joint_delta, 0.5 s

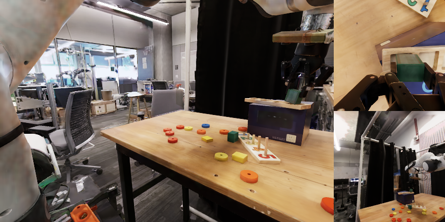R joints -7 40 -16 -65 21 102 -5, 722 -166 172, 4 19 -98, 32 93 19, 37. Camera 65 -305 231, 63 75 -20, 76 -65 -3

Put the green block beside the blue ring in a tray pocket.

R496504500491496521489463
